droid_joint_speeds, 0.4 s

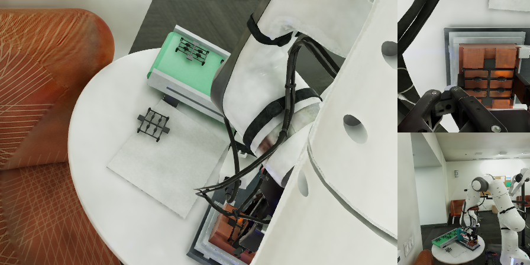R joints 7 20 -43 -151 41 162 55, 291 -285 61, 0 0 -100, 77 -64 0, 62. Camera 0 197 702, 52 -50 -69, -30 -86 40

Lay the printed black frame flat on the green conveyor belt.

[0.37, -0.21, -0.42, -0.08, -0.40, -0.09, 0.21, 0.76]
